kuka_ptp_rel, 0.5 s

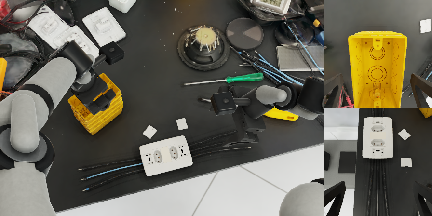R joints -38 74 -60 -107 21 -3 -50, 368 -175 134, -2 64 -77, 100 1 -1, 88. L joints -79 8 -102 -50 66 36 -34, 516 93 136, 6 -15 -99, -88 -48 2, 89. Camera 9 52 1136, 40 -10 -91, -24 -97 0

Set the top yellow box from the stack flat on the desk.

R: GRIP(90.0)
L: PTP_REL {A1 -0.02, A2 -0.16, A3 -0.25, A4 0.15, A5 -0.19, A6 0.31, A7 0.03}
L: GRIP(54.1)
